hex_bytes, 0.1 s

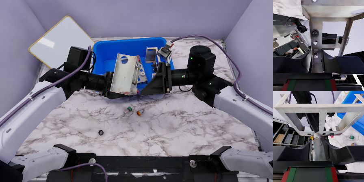R 34 452 241, -99 13 -2, 11 88 45, 46. L -22 454 246, 91 40 1, 19 -45 87, 37. Camera 715, 1 89 47, 100 -1 0

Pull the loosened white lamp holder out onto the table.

8028047FA8008008007D7800800800800800800FFF
